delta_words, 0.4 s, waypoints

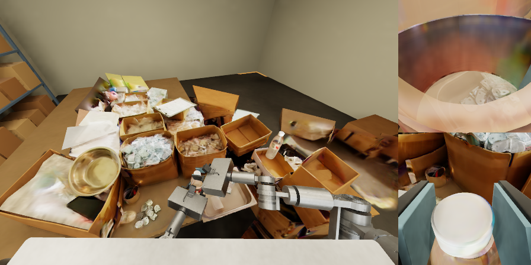R -13 538 342, -83 43 36, 40 0 92, 32. L -15 645 342, 36 31 88, 93 0 -38, 61. Base. Camera 880, 0 65 76, 100 1 0

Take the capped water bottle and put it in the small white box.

R down 1 tipaway 0 close 32 L right 1 up 1 tipaway 0 open 21 B500500500
